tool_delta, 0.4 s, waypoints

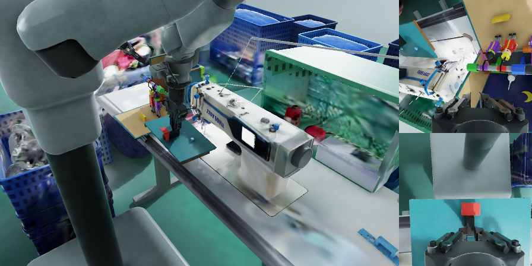R -77 553 792, -7 100 3, -57 -7 82, 14. L -215 438 1094, 75 66 -10, -22 39 90, 18. Camera 711, 0 58 82, 100 0 0

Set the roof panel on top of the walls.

R511562408491493516486 L508456472520501492499
